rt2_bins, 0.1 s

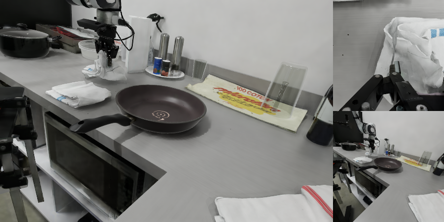R 479 427 86, -3 -1 -100, -47 88 0, 42. Camera 302 -526 343, 43 79 -43, 90 -41 14

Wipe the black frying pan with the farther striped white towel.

0 128 128 126 128 128 128 250
